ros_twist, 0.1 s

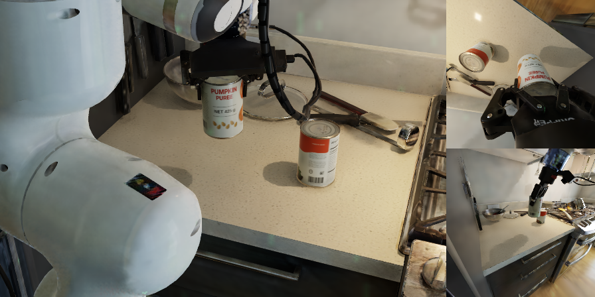R 553 69 191, 32 14 -94, -44 90 -2, 76. Camera -367 -284 698, 79 30 -53, 35 -94 0

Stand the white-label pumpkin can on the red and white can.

twist: {linear: {x: 0.051, y: -0.126, z: 0.035}, angular: {x: 0.03, y: 0.00, z: 0.00}}
gripper: {position: 0.036}
